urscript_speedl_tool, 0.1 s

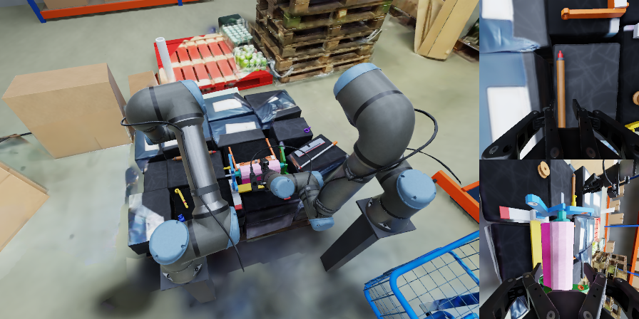R 99 940 640, -18 69 70, -15 -72 68, 87. L -286 1068 902, 7 100 3, 22 1 -98, 40. Camera 1146, -1 79 61, 100 1 0

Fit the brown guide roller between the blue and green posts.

speedl(in_tool([0.000, 0.000, 0.000, 0.00, 0.00, 0.00]), a=5) # right
rq_move(0) # right
speedl(in_tool([-0.005, -0.005, 0.011, 0.00, -0.03, -0.01]), a=5) # left
rq_move(137) # left
